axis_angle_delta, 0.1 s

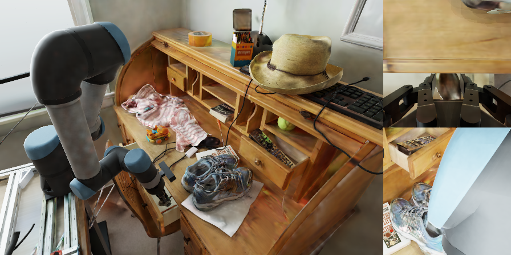R 329 -225 82, 29 0 -96, 0 -100 0, 38. Camera 121 -761 856, 43 69 -58, 85 -53 0

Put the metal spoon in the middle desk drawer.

position: 0.1 0.1 -1.7; rotation: 0.09 -1.00 0.00 3.4; gripper: 5.1
